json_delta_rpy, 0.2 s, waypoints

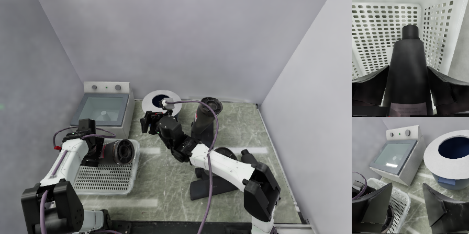R 390 161 280, 82 56 -14, 47 -79 -38, 63. L 284 406 116, 18 38 -91, 98 3 21, 78. Camera -60 33 867, 63 2 -78, 6 -100 2

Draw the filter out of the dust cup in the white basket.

{"right": {"position": {"x": -63.7, "y": 29.3, "z": 0.9}, "rotation": {"roll": 11.1, "pitch": -2.3, "yaw": 2.7}, "grip": 0.74}, "left": {"position": {"x": 1.0, "y": 2.8, "z": -0.7}, "rotation": {"roll": -0.5, "pitch": 0.8, "yaw": -0.6}, "grip": 0.43}}
